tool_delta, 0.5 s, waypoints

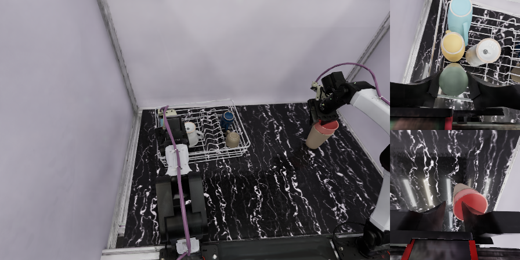R 538 681 612, 7 91 42, 99 -10 5, 45. L -97 708 524, -22 64 74, 95 -3 31, 68. Camera 836, 0 77 64, 100 0 0

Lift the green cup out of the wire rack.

R526494436506499503501 L571508441497501496459
